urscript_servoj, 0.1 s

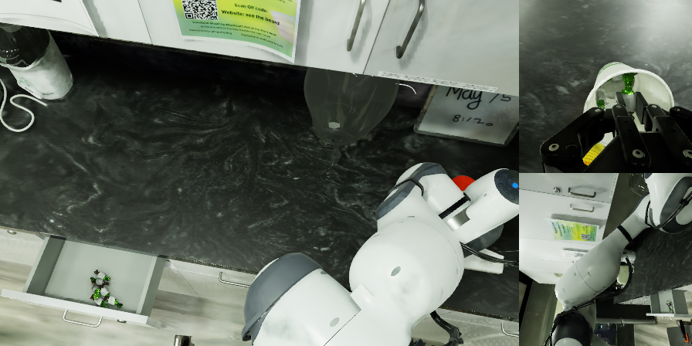R joints -39 36 -12 -97 11 132 -49, 440 -510 84, 2 3 -100, 14 99 3, 19. Camera 160 -94 1026, 44 0 -90, 1 -100 1
servoj([-0.6857, 0.6332, -0.2104, -1.6932, 0.1996, 2.3019, -0.8615])
rq_move(201)

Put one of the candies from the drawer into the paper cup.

servoj([-0.6634, 0.6447, -0.2301, -1.6826, 0.1751, 2.3121, -0.8206])
rq_move(255)
